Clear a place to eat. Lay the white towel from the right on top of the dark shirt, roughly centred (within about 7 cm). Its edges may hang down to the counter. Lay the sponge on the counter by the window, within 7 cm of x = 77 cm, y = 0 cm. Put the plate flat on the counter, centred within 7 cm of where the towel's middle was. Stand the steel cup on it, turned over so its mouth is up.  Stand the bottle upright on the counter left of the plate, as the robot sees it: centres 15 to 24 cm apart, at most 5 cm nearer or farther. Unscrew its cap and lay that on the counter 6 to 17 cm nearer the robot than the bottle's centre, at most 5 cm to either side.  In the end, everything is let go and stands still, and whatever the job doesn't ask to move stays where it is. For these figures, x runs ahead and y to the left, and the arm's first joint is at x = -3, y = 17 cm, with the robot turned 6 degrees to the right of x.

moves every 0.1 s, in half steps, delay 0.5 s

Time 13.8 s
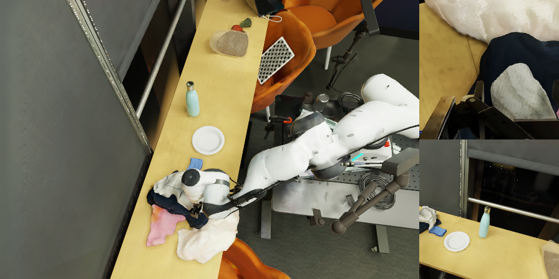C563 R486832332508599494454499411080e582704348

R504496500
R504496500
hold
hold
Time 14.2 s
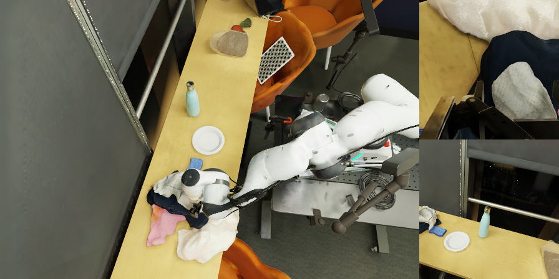C563 R486832332508600495454500411080e582704348

hold
hold
hold
hold
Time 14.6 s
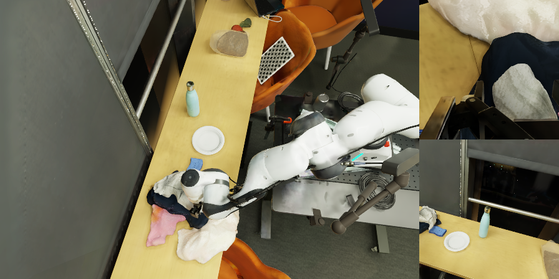C563 R487831332509599495455500411080e582704348

hold
R500488502
R500474502
R496440510
R496408516502500502500
R499404548502498502500
R507414574502496502500
R520452618502492504500
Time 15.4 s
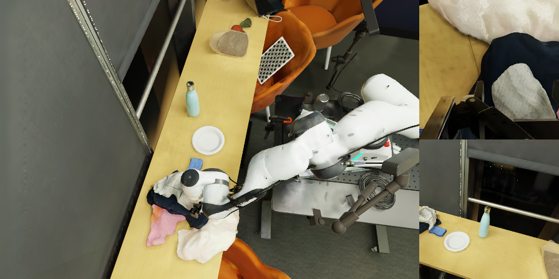C563 R487831332509599495455500411080e582703348

R529486650504490506500
R527512672504488510500
R523522680502488512500
R521522678502486514500
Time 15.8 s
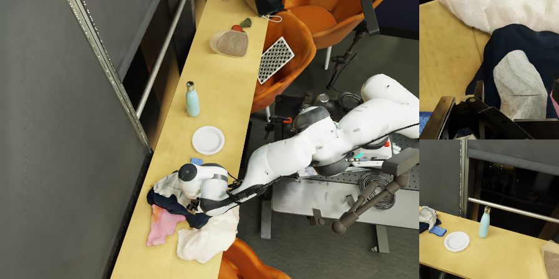C563 R484820336508600496454500411080e582696348

R517518674500486516500
R513514668500484518500
R511512664498482518500
R509512662498482518500
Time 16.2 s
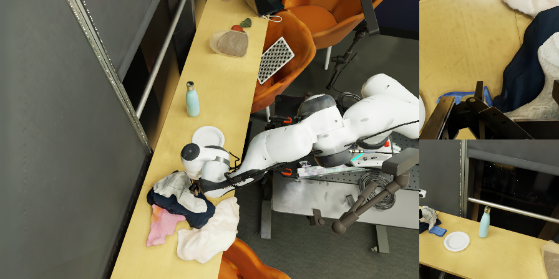C563 R487817357507600499457502410080e582687352

R507514662498480520500
R503512650498482520500
R500510638498482518500
R496506600498486516500
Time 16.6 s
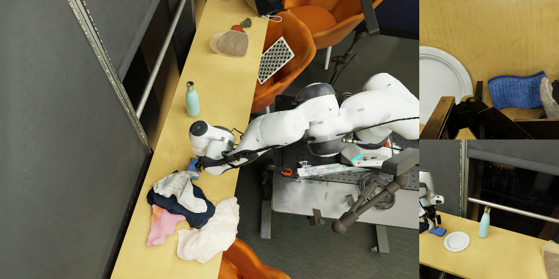C563 R491821386504600502462503407080e580684361

R491502568500490514500
R485500532500494514500
R482498510500496512500
R482498500500496510500
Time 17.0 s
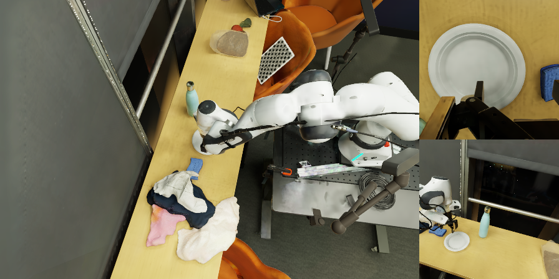C563 R494823411499600503470502405080e578683372

R484498500500498510500
R484496504500498510500
R484496506500498510500
R490498506500498508500
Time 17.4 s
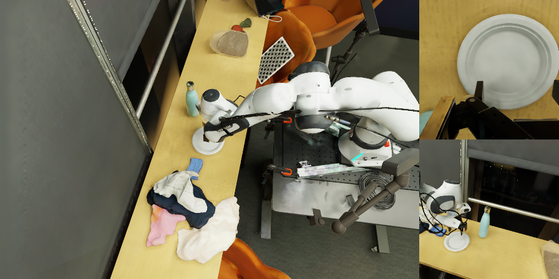C563 R496824422496600502474501403080e577683379

R496500504
hold
hold
hold
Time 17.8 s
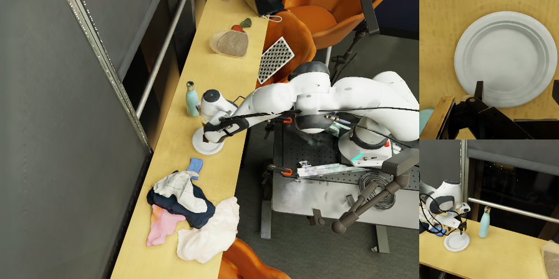C563 R494824422494600502475501403080e577683379

hold
hold
hold
hold
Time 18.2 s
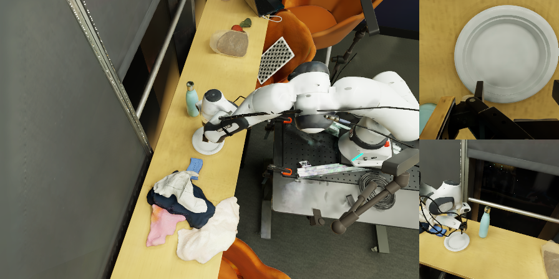C563 R494824422491600502475500403080e577683379

hold
R502512502
R504522502
R506556504
R508586508
R504610512
R496624516
R484612514
R476598512
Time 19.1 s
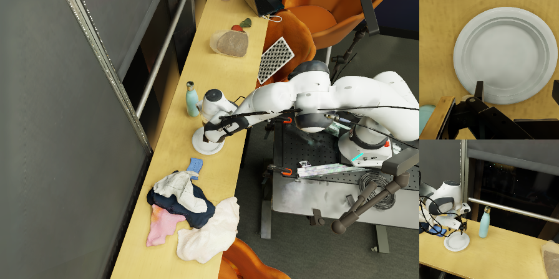C563 R494825422491600501475499403080e576684380

R472574510
R472556508
R474540508
R478530506
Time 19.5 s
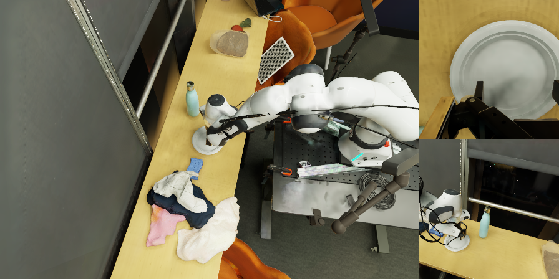C563 R498836422492600501475499403080e575690382

R482524506
R484522504
R486520504
R490520504
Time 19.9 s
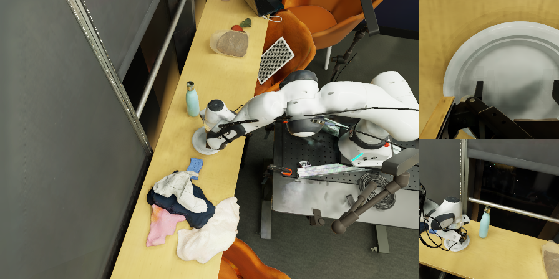C563 R497845423492600501476499403080e574698383

R492514504
R494508504
R496500504
R498496504
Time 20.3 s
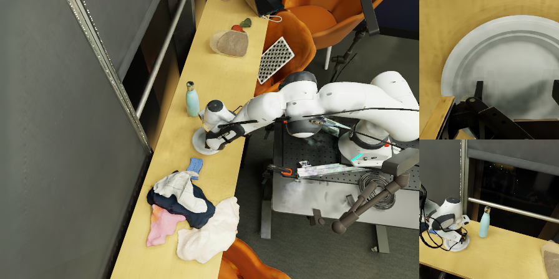C563 R495846423492600501476499403080e574700384

R502496502
R504498502
R506498500
R506498500
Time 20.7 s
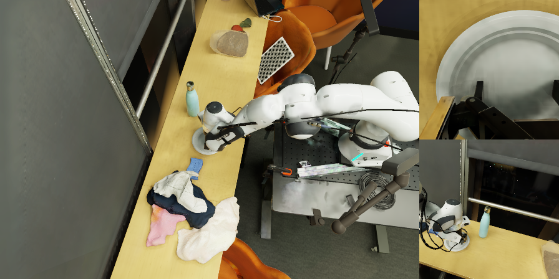C563 R494849423491600502476499403080e574703384

R506498498
R506498498
R506498498
R506498498
